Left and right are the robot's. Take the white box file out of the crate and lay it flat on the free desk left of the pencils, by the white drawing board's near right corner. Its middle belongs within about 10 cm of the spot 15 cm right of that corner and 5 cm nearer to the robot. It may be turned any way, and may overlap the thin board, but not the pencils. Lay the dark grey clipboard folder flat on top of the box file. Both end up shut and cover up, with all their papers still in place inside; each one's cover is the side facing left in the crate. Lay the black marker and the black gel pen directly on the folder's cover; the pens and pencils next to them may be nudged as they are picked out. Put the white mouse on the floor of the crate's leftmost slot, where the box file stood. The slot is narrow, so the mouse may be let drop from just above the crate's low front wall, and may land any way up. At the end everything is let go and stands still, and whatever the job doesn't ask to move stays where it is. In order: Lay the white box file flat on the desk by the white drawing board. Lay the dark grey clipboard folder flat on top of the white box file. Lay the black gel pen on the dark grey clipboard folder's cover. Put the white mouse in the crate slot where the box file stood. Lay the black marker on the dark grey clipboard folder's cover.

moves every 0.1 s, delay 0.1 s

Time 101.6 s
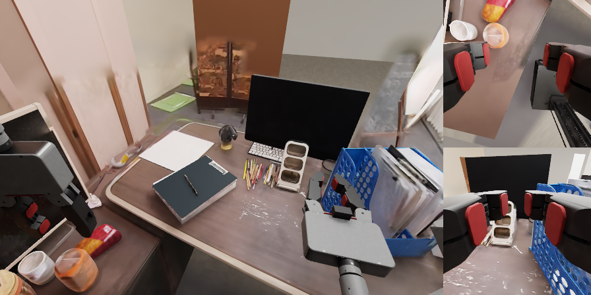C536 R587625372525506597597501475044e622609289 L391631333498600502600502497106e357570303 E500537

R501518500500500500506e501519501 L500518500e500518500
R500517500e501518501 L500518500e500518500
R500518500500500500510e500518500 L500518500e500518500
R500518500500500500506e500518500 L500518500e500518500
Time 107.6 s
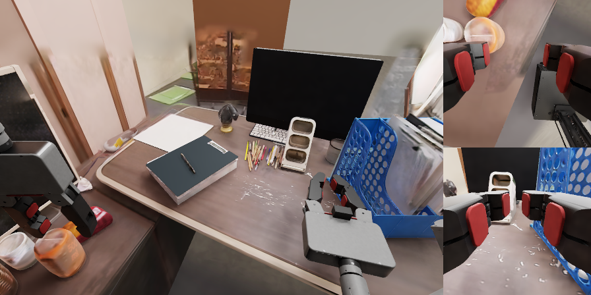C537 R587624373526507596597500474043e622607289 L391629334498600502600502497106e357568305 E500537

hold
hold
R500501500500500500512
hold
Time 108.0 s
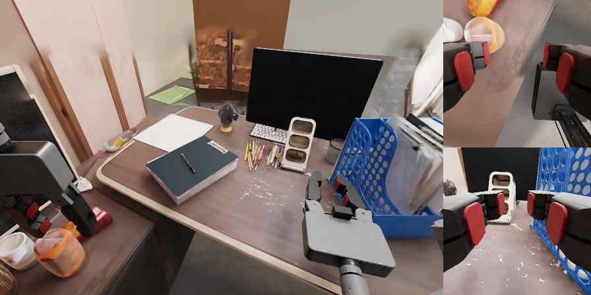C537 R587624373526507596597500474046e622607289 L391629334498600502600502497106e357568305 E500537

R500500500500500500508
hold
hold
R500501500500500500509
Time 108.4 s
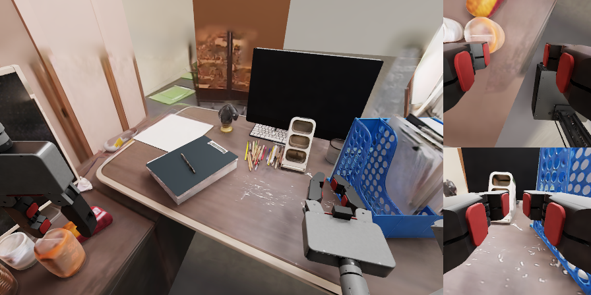C537 R587624373526507596597500474044e622607289 L391629334498600502600502497106e357568305 E500537

hold
hold
R500501500500500500510
hold
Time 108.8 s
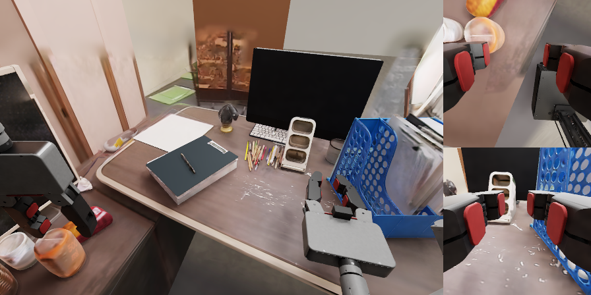C537 R587624373526507596597500474052e622607289 L391629334498600502600502497106e357568305 E500537

hold
R500500500500500500511 B502500505
B504501511
B507501516
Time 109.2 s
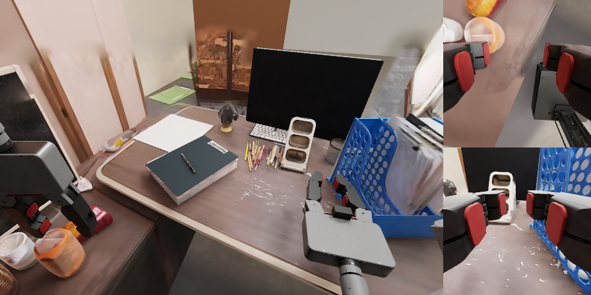C537 R587624373526507596597500474043e622607289 L391629334498600502600502497106e356568304 E500537

R500501500500500500514 B508501519
B509502522
B510502523
R500500500500500500508 B510502523
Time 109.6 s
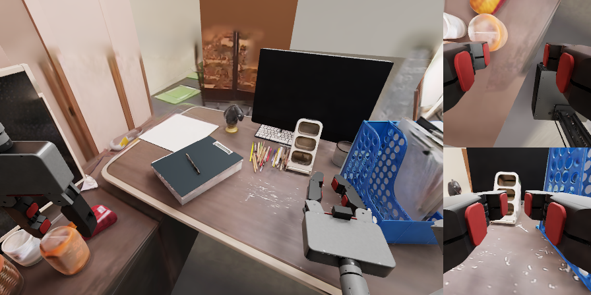C537 R586624373525507596597500475048e622607290 L391629334498600502600502497106e356568304 E500537

B510502523
R500501500500500500506 B510502523
R500501500500500500507 B510502523
B510502524
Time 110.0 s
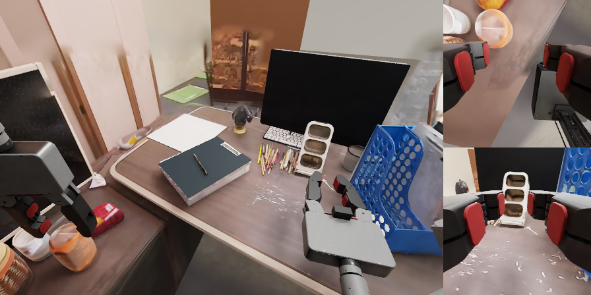C537 R587627373524507597597500476045e623610289 L391632331498600502600502499106e357571300 E500537

R500500500500500500508 B510502524
B509502524
B509502524
R500501500500500500511 B509502523
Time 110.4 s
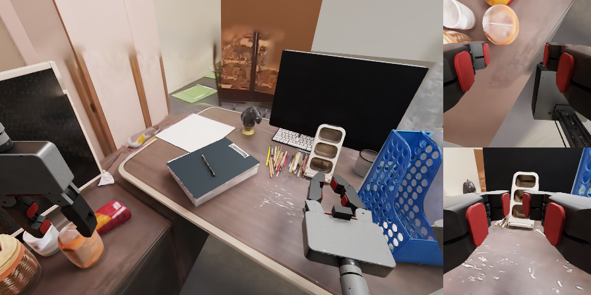C536 R589626376525507597597500475043e625610292 L393631335498600502600502498106e359571305 E500537

B510502523
B510502523
R500500500500500500509 B510502523
B510502524
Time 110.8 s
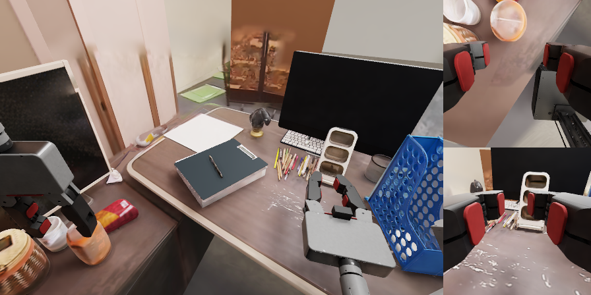C537 R589627374524507597597500476052e625611291 L393632332498600502600502499106e359571302 E500537

B510502524
R500501500500500500514 B510502524
B510502523
B510502523
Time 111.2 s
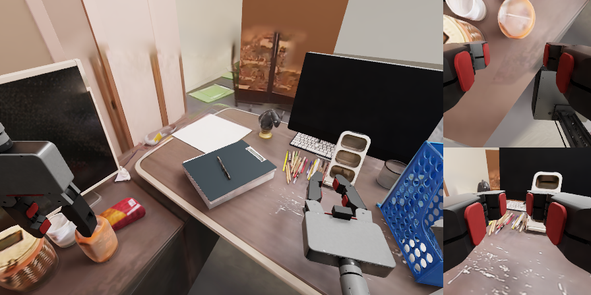C537 R586630374525507597597500475043e622613291 L391635333498600502600502498106e357574303 E500537

R500500500500500500513 B510502523
B510502523
B510501524
R500501500500500500509 B510501524
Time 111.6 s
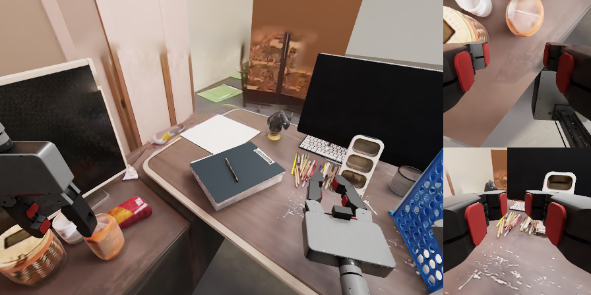C537 R581630375524507597597500476049e618614291 L386636333498600502600502499106e352575302 E500537

B510501524
R500500500500500500506 B510502524
R500500500500500500507 B510502523
B510502523
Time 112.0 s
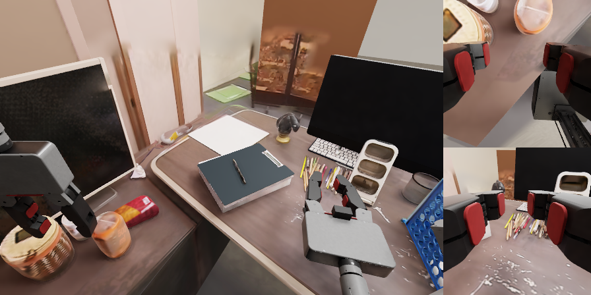C536 R582624374524507597597500476044e619608291 L387629333498600502600502498106e353568303 E500537

R500501500500500500511 B510502523
B510502523
B510502524
R500500500500500500509 B510501524
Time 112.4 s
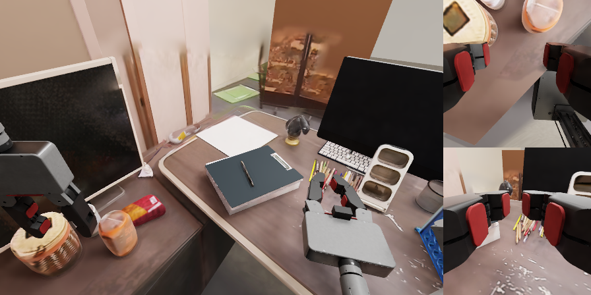C537 R583626371527507596596500473043e617610286 L386632334498600502600502496106e352571305 E500537

B510501524
B510501523
R500500500500500500512 B510502523
B510502523
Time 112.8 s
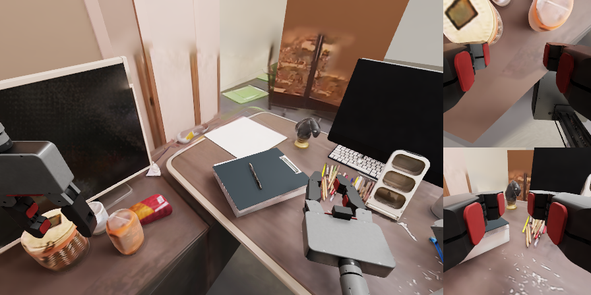C537 R586627376524507597597500476052e622610293 L391632334498600502600502499106e356571304 E500537

B510502523
R500501500500500500513 B510502524
B510501524
B507501518
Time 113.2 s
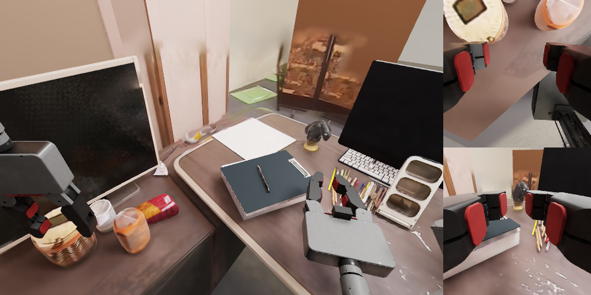C537 R585626373525507597597500475042e621610290 L389631332498600502600502498106e355571303 E500537

R500500500500500500513 B505501512
B503501507
hold
R500501500500500500508
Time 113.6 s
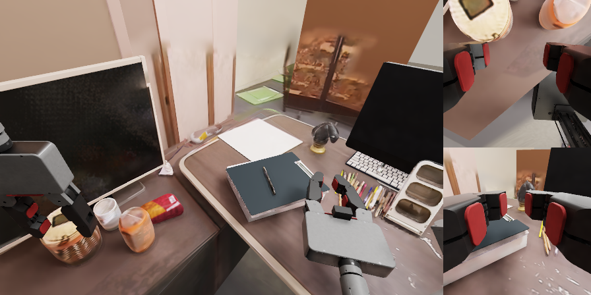C537 R586626373525507597597500475049e621610289 L390631333498600502600502498106e355571303 E500537

hold
R500501500500500500505
R500500500500500500509
hold
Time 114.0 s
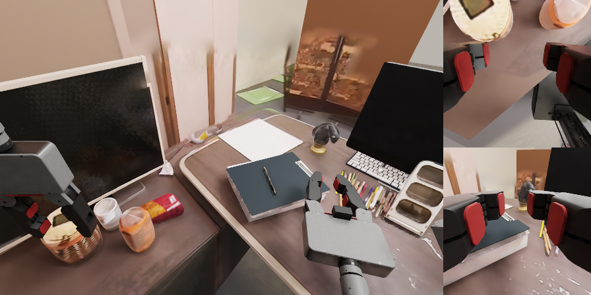C537 R586626373525507597597500475046e621610289 L390631333498600502600502498106e355571303 E500537

R500501500500500500508
R500501500500500500506
hold
R500500500500500500511
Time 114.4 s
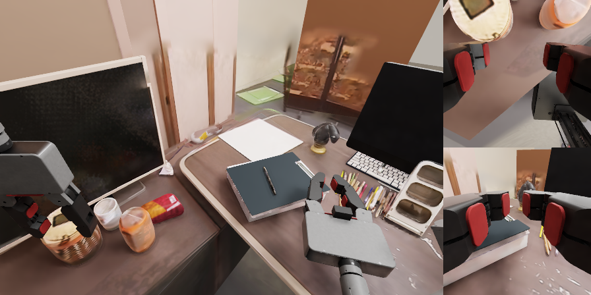C537 R586626373525507597597500475043e621610289 L390631333498600502600502498106e355571303 E500537

hold
hold
R500500500500500500512
hold
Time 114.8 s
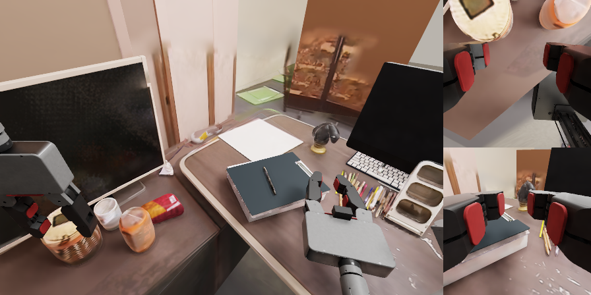C537 R586626373525507597597500475051e621610289 L390631333498600502600502498106e355571303 E500537

hold
R500501500500500500513
hold
hold
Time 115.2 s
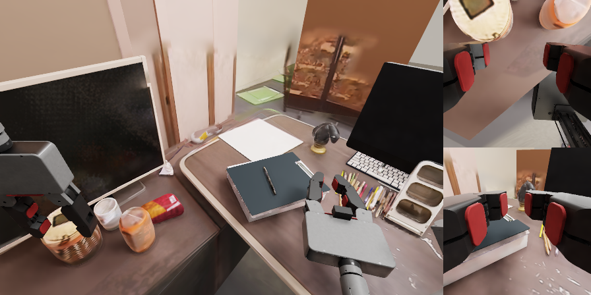C537 R586626373525507597597500475043e621610289 L390631333498600502600502498106e355571303 E500537

R500500500500500500509
hold
R500501500500500500508
hold
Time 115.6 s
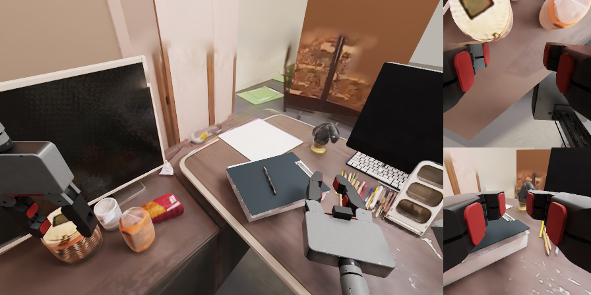C537 R586626373525507597597500475051e621610289 L390631333498600502600502498106e355571303 E500537

hold
R500500500500500500510
hold
hold
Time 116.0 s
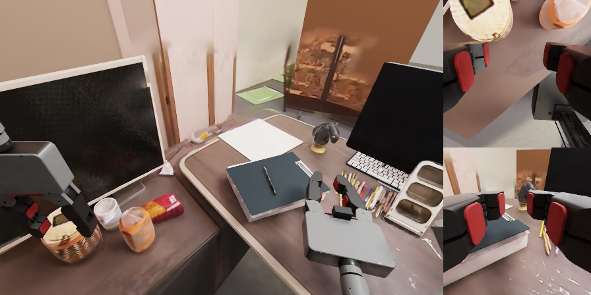C537 R586626373525507597597500475043e621610289 L390631333498600502600502498106e355571303 E500537

R500501500500500500508
hold
hold
R500500500500500500515
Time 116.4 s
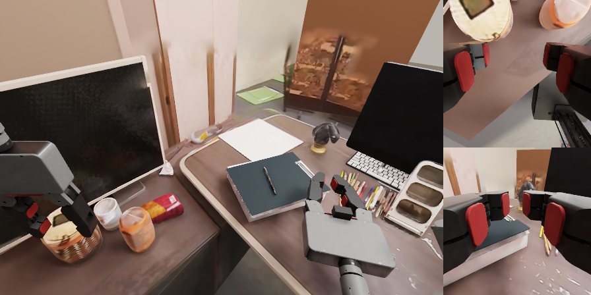C537 R586626373525507597597500475044e621610289 L390631333498600502600502498106e355571303 E500537

hold
hold
R500501500500500500509
hold
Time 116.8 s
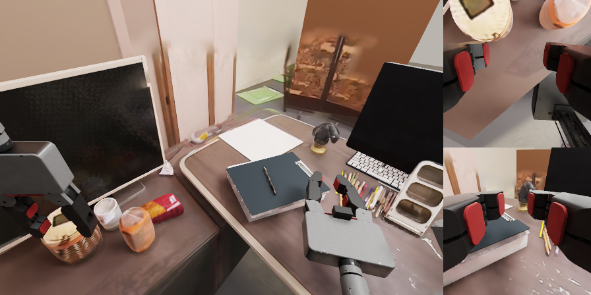C537 R586626373525507597597500475047e621610289 L390631333498600502600502498106e355571303 E500537

R500500500500500500506
hold
hold
R500501500500500500511
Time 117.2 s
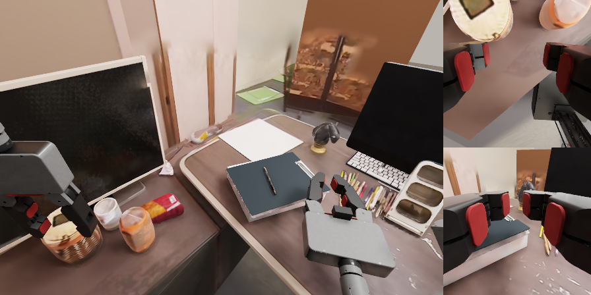C537 R586626373525507597597500475043e621610289 L390631333498600502600502498106e355571303 E500537

hold
hold
R520503512498507501512
R540505523495515502500
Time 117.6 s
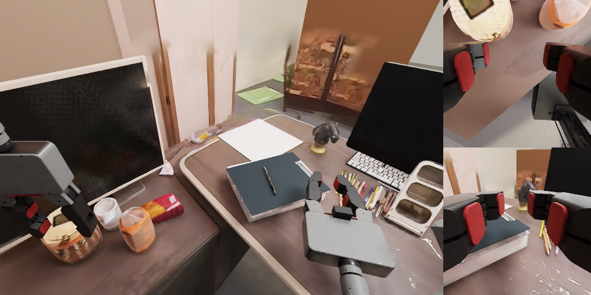C537 R587627373527508596596500473054e621610289 L390631333498600502600502498106e355571303 E500537

R549505527494519503500
R548506527494518504517
R545508525494517503500
R545509525494517503507
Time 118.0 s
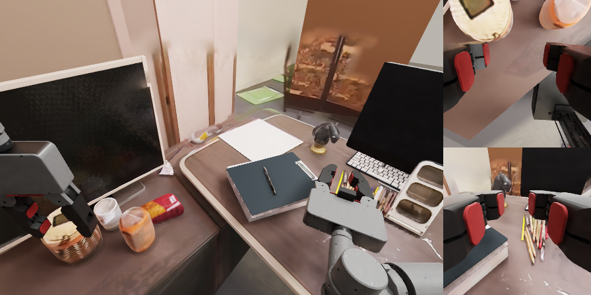C537 R606629384549517585586501450049e619607292 L390631333498600502600502498106e355571303 E500537

R541510523496515503519
R540511523496514503500e493499504
R539514521497513503506
R537516520497512503511
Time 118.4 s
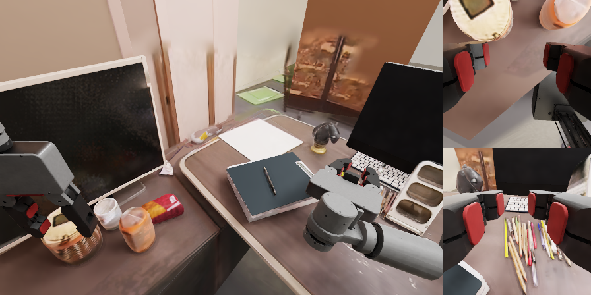C537 R625633394566524571573501431061e616605295 L390631333498600502600502498106e355571303 E500537

R536516520497512503500
R536516520498512503511
R536515520498511503505
R535516520498511503500
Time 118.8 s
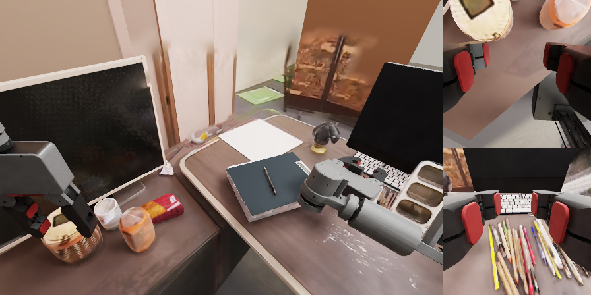C537 R641640402577530557559500420062e611603298 L390631333498600502600502498106e355571303 E500537

R520509512499507502511
R503502504
hold
R500501500500500500513
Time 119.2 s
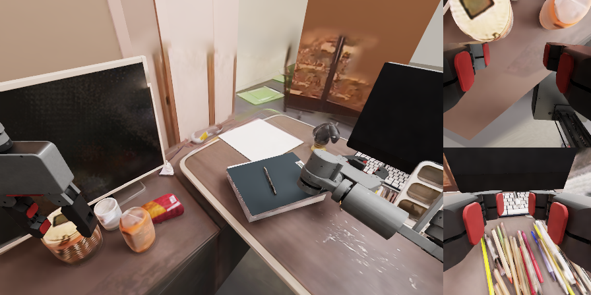C537 R647643405580533550553500415063e606600301 L390631333498600502600502498106e355571303 E500537

hold
hold
R500500500500500500508
hold
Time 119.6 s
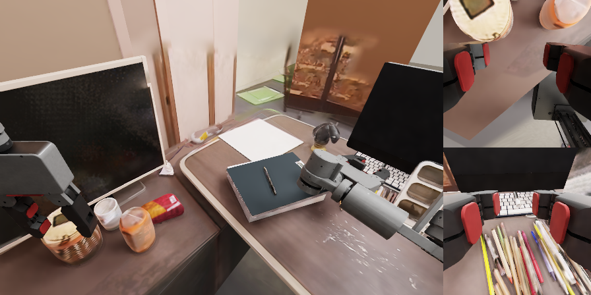C537 R647643405580533550553500415063e606600301 L390631333498600502600502498106e355571303 E500537

R500501500500500500509
hold
hold
R500500500500500500509
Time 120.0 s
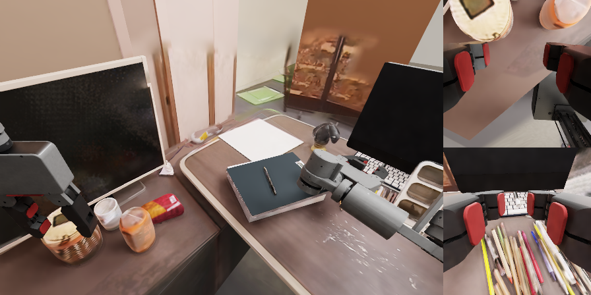C537 R647643405580533550553500415061e606600301 L390631333498600502600502498106e355571303 E500537

hold
hold
R500501500500500500513
hold
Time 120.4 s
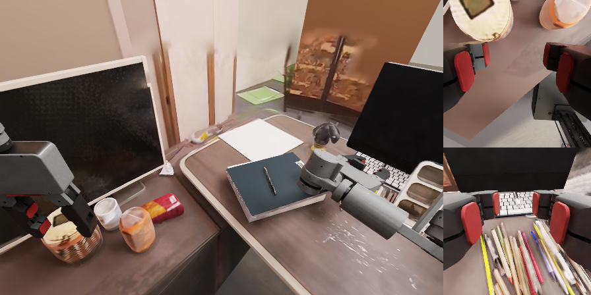C537 R647643405580533550553500415065e606600301 L390631333498600502600502498106e355571303 E500537

R500500500500500500505
R500500500500500500506
hold
R500501500500500500509
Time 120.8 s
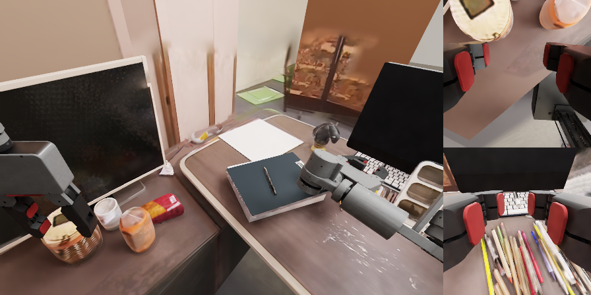C537 R647643405580533550553500415062e606600301 L390631333498600502600502498106e355571303 E500537

hold
hold
R500500500500500500516
hold
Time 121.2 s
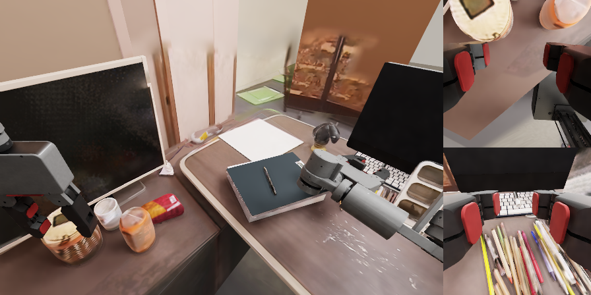C537 R647643405580533550553500415066e606600301 L390631333498600502600502498106e355571303 E500537

hold
R500501500500500500508
hold
R500500500500500500509
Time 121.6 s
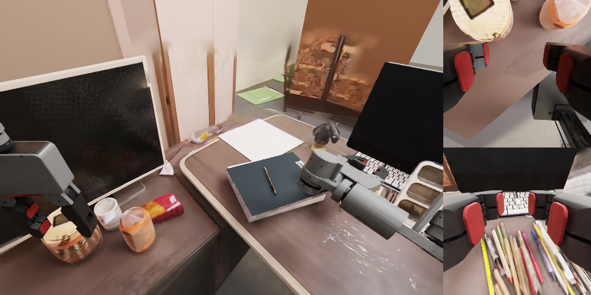C537 R647643405580533550553500415062e606600301 L390631333498600502600502498106e355571303 E500537

hold
hold
R500501500500500500509
hold
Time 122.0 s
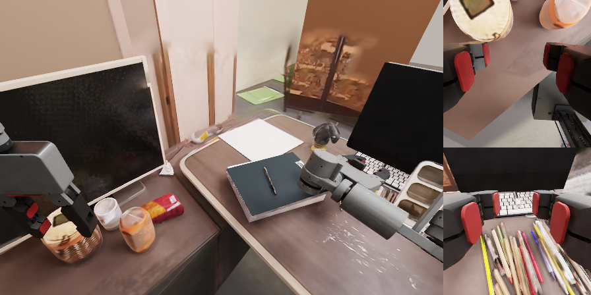C537 R647643405580533550553500415069e606600301 L390631333498600502600502498106e355571303 E500537

hold
R500500500500500500514
hold
hold
